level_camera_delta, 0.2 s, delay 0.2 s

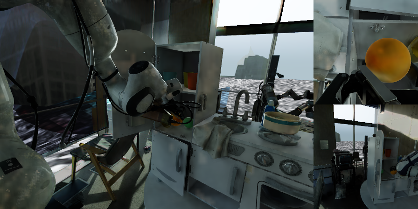R 103 227 698, 47 66 59, -78 0 62, 64. Camera 266, 1 24 97, 100 -3 0

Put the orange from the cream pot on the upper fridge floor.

R537546582505499495459
